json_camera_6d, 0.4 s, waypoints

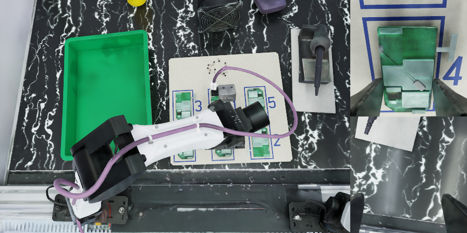R 417 -55 647, -1 -30 95, 98 -18 -4, 69. L 131 65 836, 9 -1 100, 100 -3 -9, 43. Camera 850, -8 -30 -95
{"right": {"position": [0.417, -0.055, 0.647], "rotation": [-0.186, -0.937, -0.294, 0.982, -0.182, -0.041], "gripper": 0.069}, "left": {"position": [0.131, 0.065, 0.836], "rotation": [-0.036, -0.999, -0.010, 0.995, -0.035, -0.088], "gripper": 0.043}}

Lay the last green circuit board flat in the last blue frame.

{"right": {"position": [0.417, -0.055, 0.647], "rotation": [-0.185, -0.939, -0.290, 0.983, -0.181, -0.041], "gripper": 0.069}, "left": {"position": [0.128, 0.068, 0.840], "rotation": [-0.033, -0.999, -0.007, 0.997, -0.032, -0.077], "gripper": 0.030}}
